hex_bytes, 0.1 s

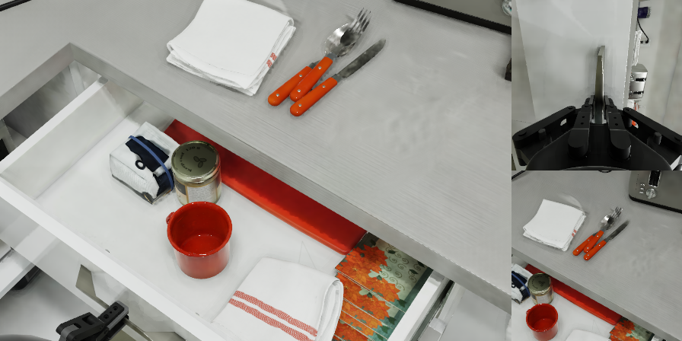R -179 828 378, 58 18 80, 10 -98 15, 14. Camera 750, 0 80 59, 100 0 0

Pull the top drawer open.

8017FF7F8800800800FFF
